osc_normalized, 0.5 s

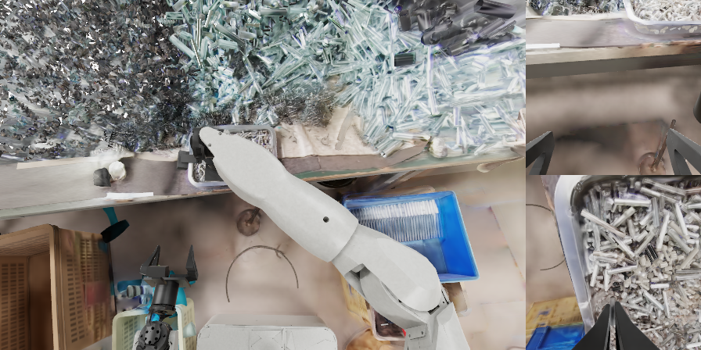R 656 125 59, 3 3 -100, 100 0 3, 4. L 442 254 8, 93 1 -36, 1 -100 -1, 89. Camera 432 4 792, 28 2 -96, 2 -100 -1

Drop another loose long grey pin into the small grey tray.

[-0.253, -0.285, 0.027, 0.108, -0.135, 0.194, 1.00, 0.000, 0.000, 0.000, 0.000, 0.000, 0.000, -0.98]
